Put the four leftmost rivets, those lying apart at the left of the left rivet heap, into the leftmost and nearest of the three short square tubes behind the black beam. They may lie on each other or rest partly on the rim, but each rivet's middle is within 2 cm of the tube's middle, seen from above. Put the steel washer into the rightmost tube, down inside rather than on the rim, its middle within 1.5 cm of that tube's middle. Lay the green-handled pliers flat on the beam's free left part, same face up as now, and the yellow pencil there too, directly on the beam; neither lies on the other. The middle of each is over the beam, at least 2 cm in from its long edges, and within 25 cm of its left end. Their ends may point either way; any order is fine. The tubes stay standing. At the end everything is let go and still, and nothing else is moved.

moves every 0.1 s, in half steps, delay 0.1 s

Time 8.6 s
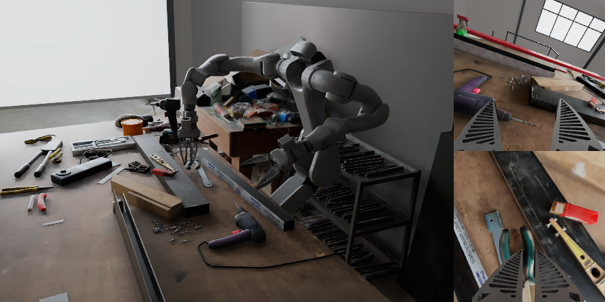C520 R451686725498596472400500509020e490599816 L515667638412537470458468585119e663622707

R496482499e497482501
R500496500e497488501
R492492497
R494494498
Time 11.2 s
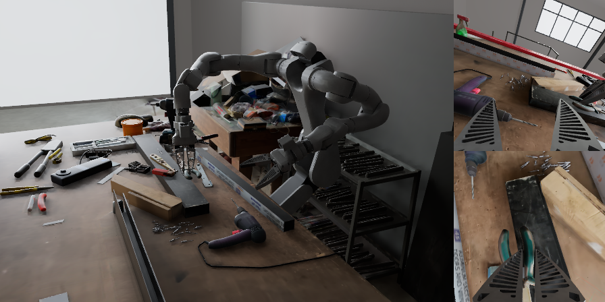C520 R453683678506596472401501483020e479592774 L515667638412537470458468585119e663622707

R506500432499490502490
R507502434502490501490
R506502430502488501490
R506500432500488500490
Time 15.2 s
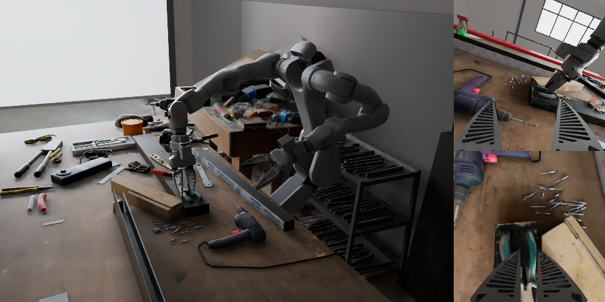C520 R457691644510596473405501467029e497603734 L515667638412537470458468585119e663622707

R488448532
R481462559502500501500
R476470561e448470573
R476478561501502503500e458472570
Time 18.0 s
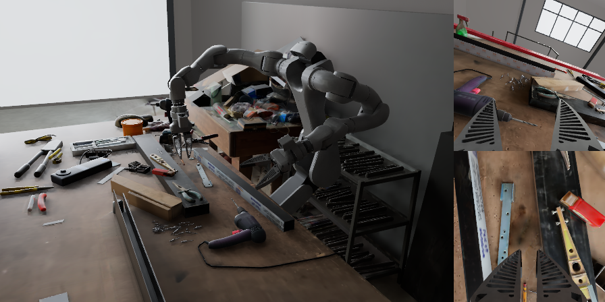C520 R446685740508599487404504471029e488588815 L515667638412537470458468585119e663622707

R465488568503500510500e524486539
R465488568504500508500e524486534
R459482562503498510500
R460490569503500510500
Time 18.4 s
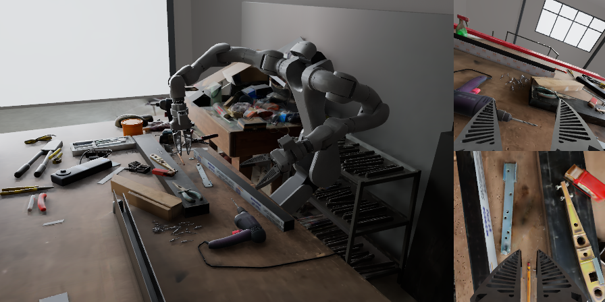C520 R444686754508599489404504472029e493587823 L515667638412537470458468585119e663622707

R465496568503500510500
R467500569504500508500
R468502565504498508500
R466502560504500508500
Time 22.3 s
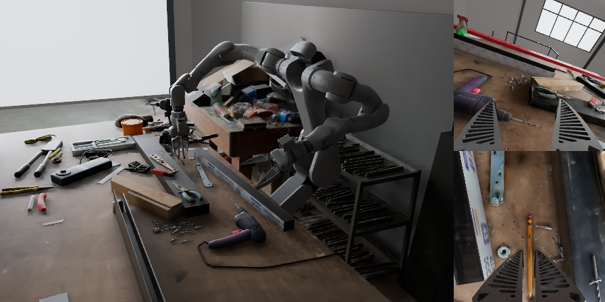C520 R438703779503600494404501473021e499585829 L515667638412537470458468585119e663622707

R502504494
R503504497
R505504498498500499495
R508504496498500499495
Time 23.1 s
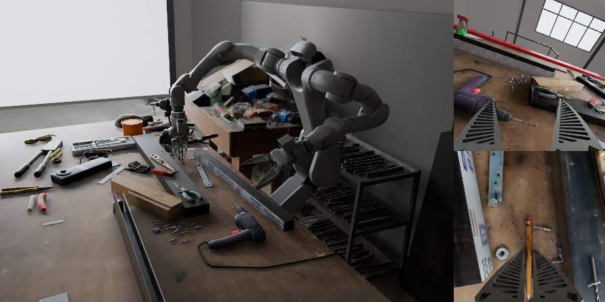C520 R438703779503600493404501473010e499584829 L515667638412537470458468585119e663622707

R499502502500500500495
R499500502500500500495
R502500501500500500495
R502502501500500500495
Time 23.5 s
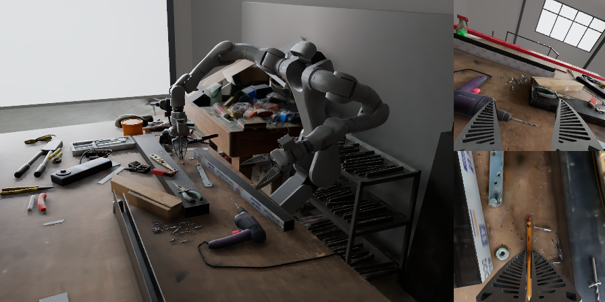C520 R438703779503600493404501473006e500584830 L515667638412537470458468585119e663622707

R500484500500500500507
R499466502
R497438501
R495424502
R493424502
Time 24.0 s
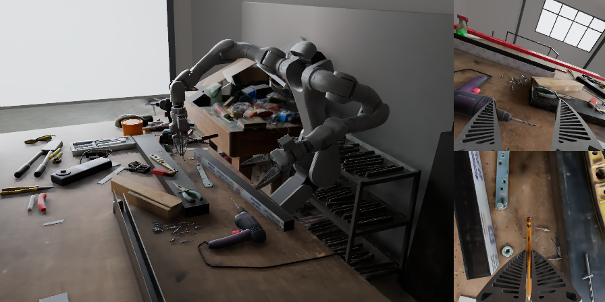C520 R438692778503600493404501473006e501581831 L515667638412537470458468585119e663622707

R493432502
R495460502e502476501
R495484502e499482497
R491490495
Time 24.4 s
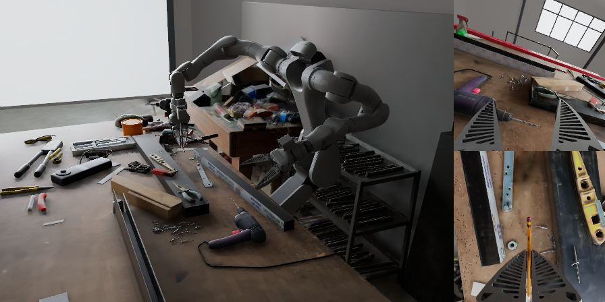C520 R438686779503600493404501473006e502578832 L515667638412537470458468585119e663622707

R496492494
R497496497
R499496497
hold
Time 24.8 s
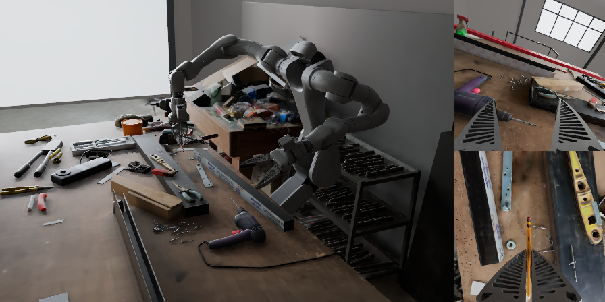C520 R438685779502600493404500473006e501577831 L515667638412537470458468585119e663622707

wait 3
R503496475
R507492451500498500500
R508492437
R509496433503496499500
R510498438
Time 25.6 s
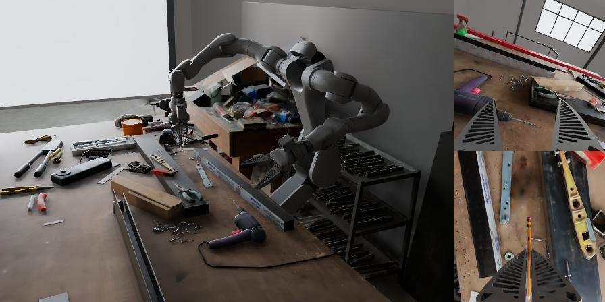C520 R439683766503600492404500472006e498575826 L515667638412537470458468585119e663622707

R510500438
R511500434502496501500
R510500438
R510502436
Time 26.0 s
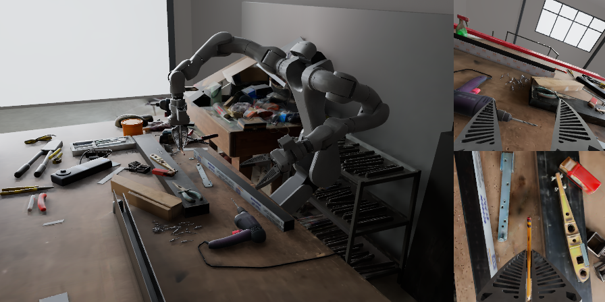C520 R441681753503600492405500469006e491572818 L515667638412537470458468585119e663622707

R511504434503496499500
R510506438
R509508435
R509508433502498501500
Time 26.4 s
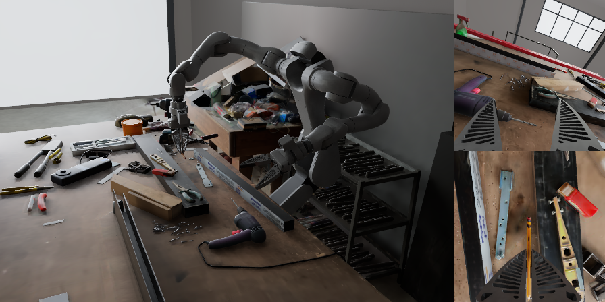C520 R443681739503600493405501468006e486572809 L515667638412537470458468585119e663622707

R510508438
R510508436500496500500
R509508433e479520446
R509508435502498501500e482522445
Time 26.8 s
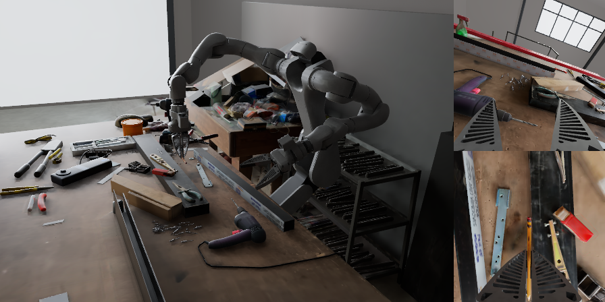C520 R444681724503600492406500466006e482573798 L515667638412537470458468585119e663622707

R512512438503498499500
R513510435503496499500
R515508435
R515508435503496499500
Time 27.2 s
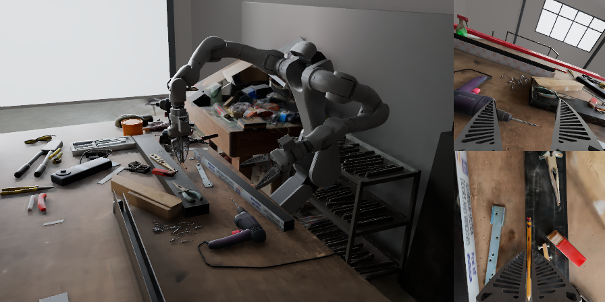C520 R446682709503600493407500464006e479576785 L515667638412537470458468585119e663622707

R514508433
R514506433
R516512433501498498500e500530436
R516516433501496498500e504534436
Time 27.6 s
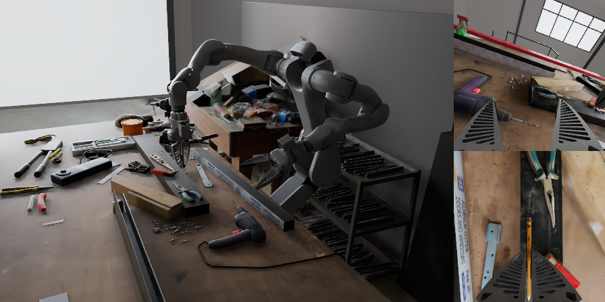C520 R448683695503600492407500462006e479579773 L515667638412537470458468585119e663622707

R512520443
R507512464
R504516472
R501520473
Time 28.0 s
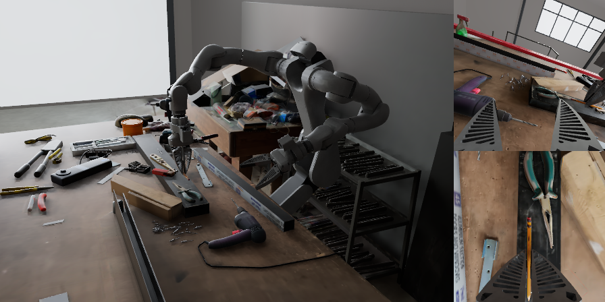C520 R449685688504600493408501462006e480583765 L515667638412537470458468585119e663622707

R506520472
R504516478
R504514482
R503512486
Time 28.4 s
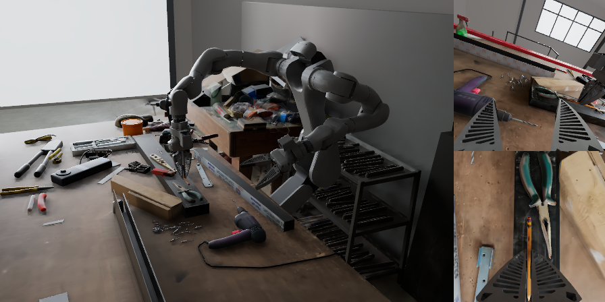C520 R450688683504600493408501462006e481585761 L515667638412537470458468585119e663622707

R501512492
R499512497
R500512500
R497510501
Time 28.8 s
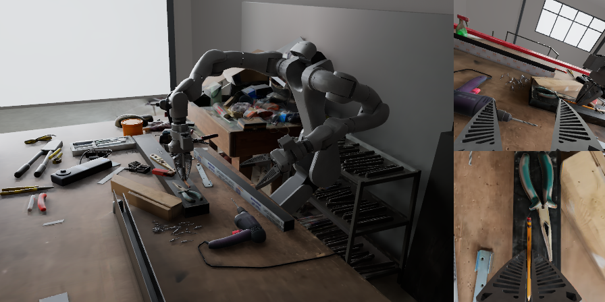C520 R451690682504600493408501462006e481587759 L515667638412537470458468585119e663622707

R496510501
R496512501
R496510501
R496506501
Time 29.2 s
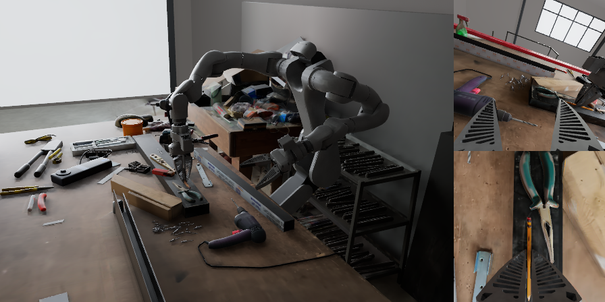C520 R451691682505600493408502462006e481588759 L515667638412537470458468585119e663622707

R496504501501498503514
R496504501501498503511
R496504501501498503507
R497504501
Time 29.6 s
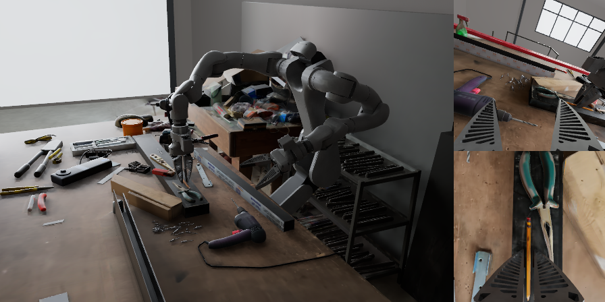C520 R450692682504600493408501461016e481588759 L515667638412537470458468585119e663622707

hold
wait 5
R499474502
R499450504
R499446532501514498507
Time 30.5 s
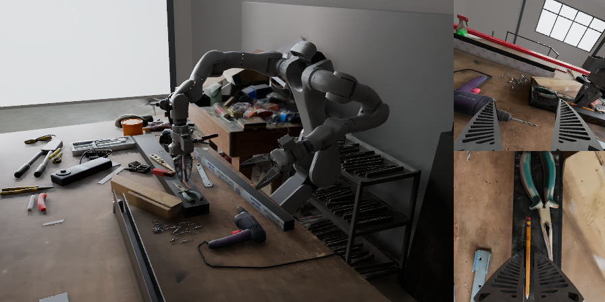C520 R450688682503600494408500460016e481586760 L515667638412537470458468585119e663622707

R501456556501526498507
R499472549500522500500
R501484551500520500500
R503490563501522498500
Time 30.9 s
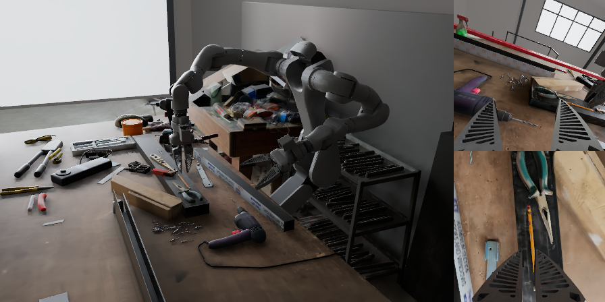C520 R450683692502600494404500473022e479582768 L515667638412537470458468585119e663622707

R500490570501524498500
R502492571501530498507
R503494573501534498507
R506500555501524498505
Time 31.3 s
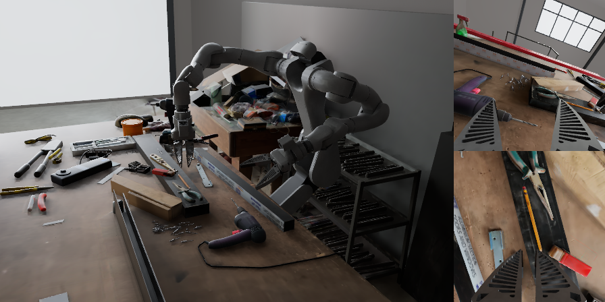C520 R449682705501600494400500493027e478582779 L515667638412537470458468585119e663622707

R505502557501524498500
R508502567501528496500e503498550
R506504566503526497500e505490544
R497494561502524501500
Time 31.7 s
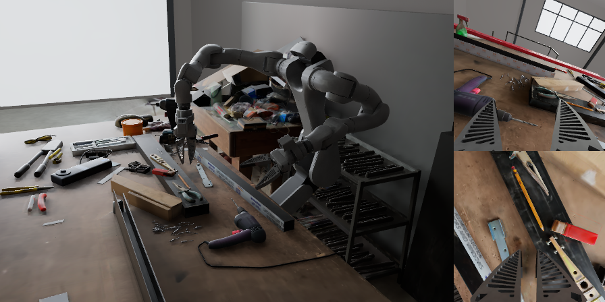C520 R450682718500600494401501512028e479584789 L515667638412537470458468585119e663622707

R502494566500528500500
R505502568501526498500
R499498568501526498507
R502496571501528498507
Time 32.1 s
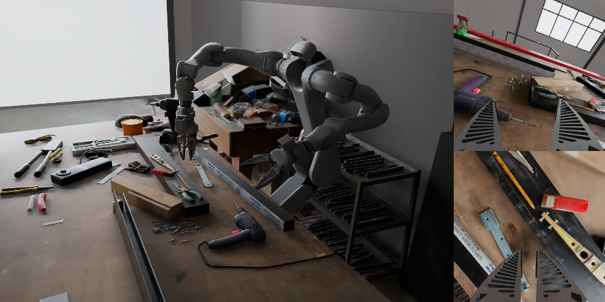C520 R451683729500600495404502528031e481583798 L515667638412537470458468585119e663622707

R498496565502526501500
R498496565500526500500
R502496571501528498500e525474556
R503496563501526498500e525466549
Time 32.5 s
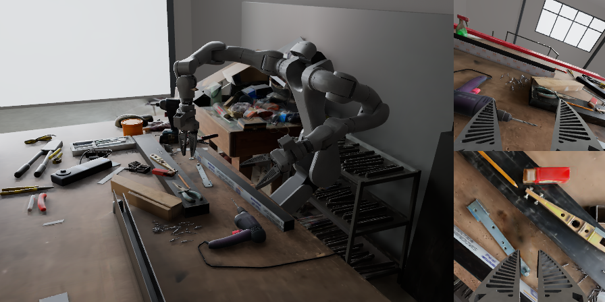C520 R452685746501600497412502548034e485582809 L515667638412537470458468585119e663622707

R491486550497524503500
R494492557497528501500
R499498555500526500500
R499500555499526502507e530482541
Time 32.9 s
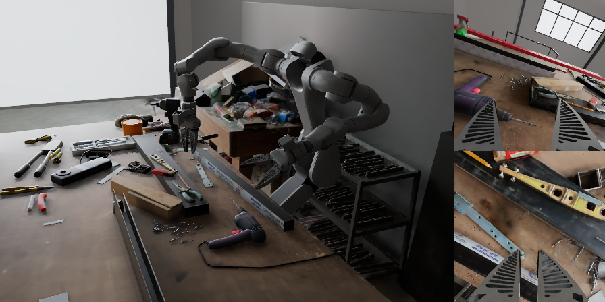C520 R451685757499600497421501561034e490579817 L515667638412537470458468585119e663622707

R502504560498528499507e534484546
R493494544497524501500
R494502545497524501500
R499510549497526501500
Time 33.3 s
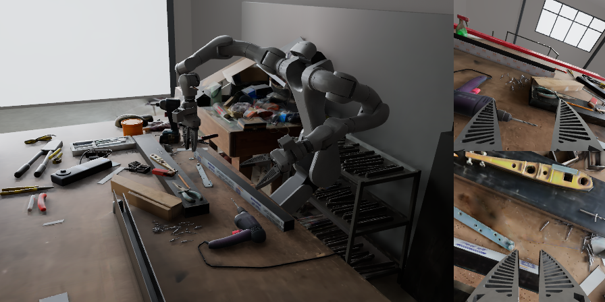C520 R451687769499600498432500574039e495578825 L515667638412537470458468585119e663622707

R501508543498522499500
R501504528498516499500e519492518
R501504522498514499500e514486514
R496496511497512501500
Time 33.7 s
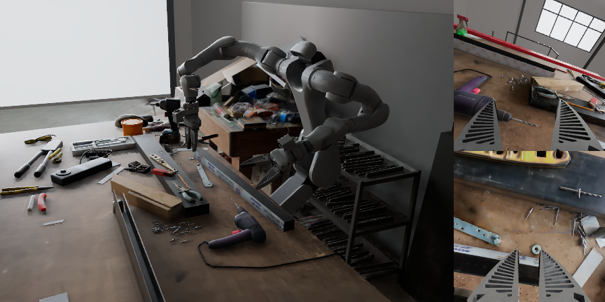C520 R451690778499600499442500582039e500579830 L515667638412537470458468585119e663622707

R497498508497510501500
R499500508497508501500
R502500507498506499500
R502500505498506499500e506482502
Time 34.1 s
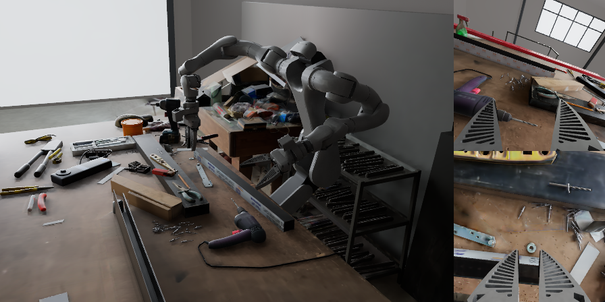C520 R450690781498600499447500585039e502578831 L515667638412537470458468585119e663622707

R502500505e504478501
R493490495496504501500
R496496499
R499500502498504499500
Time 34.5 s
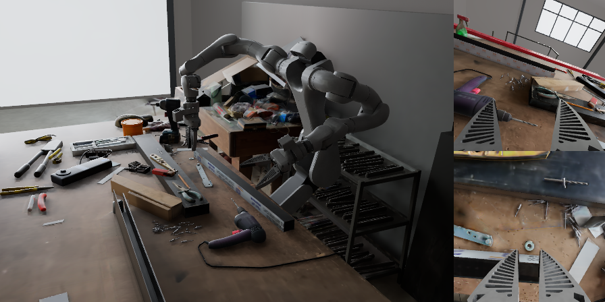C520 R451691783499600499450501586039e503576832 L515667638412537470458468585119e663622707

hold
R501498496e500488500
R502496494e500488500
R498492489
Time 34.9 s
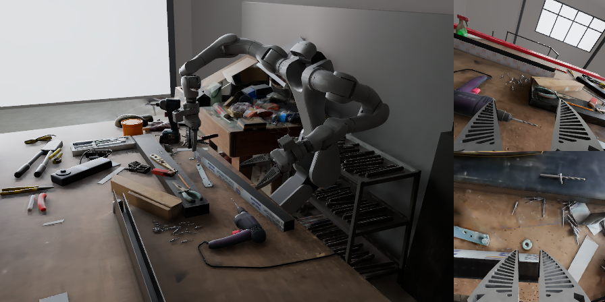C520 R450691783498600499450500587039e503576832 L515667638412537470458468585119e663622707

R501496492
R505500498
R504502499
hold
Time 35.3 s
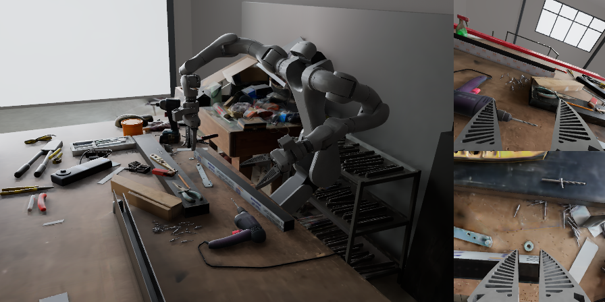C520 R451691783499600498451501587039e503575832 L515667638412537470458468585119e663622707

hold
hold
hold
R498516499500500500495
R497532497500500500495
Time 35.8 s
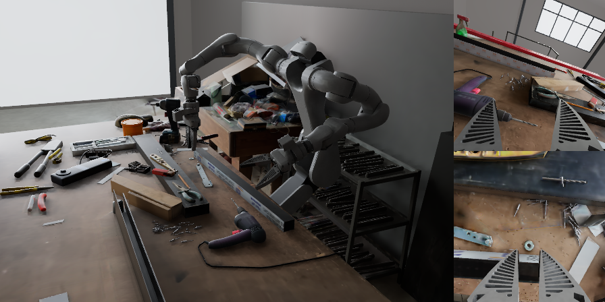C520 R451692782499600497451502587038e502576832 L515667638412537470458468585119e663622707

R496546501502500501495
R494552500
R497542501
R499528504
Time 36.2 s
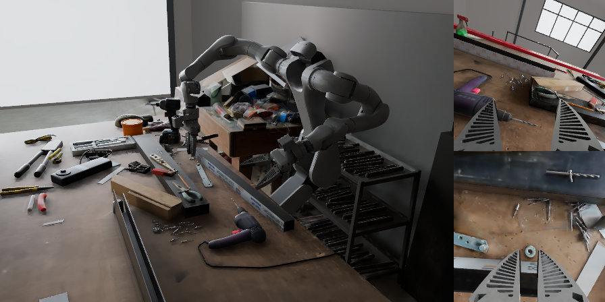C520 R450700782499600498451501587033e501578830 L515667638412537470458468585119e663622707

R497516503
R497510503
R497508503
R497506503
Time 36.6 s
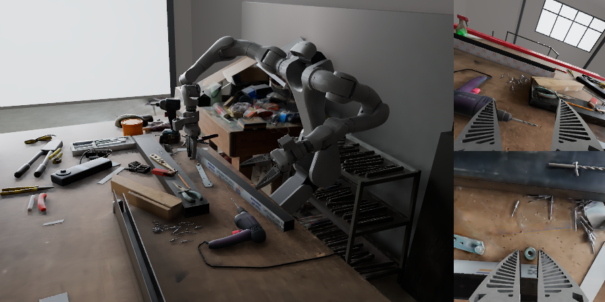C520 R451703782499600498451501587033e500579830 L515667638412537470458468585119e663622707

R495504502
R495504502
R495504502501498503495
R497502503501498503495
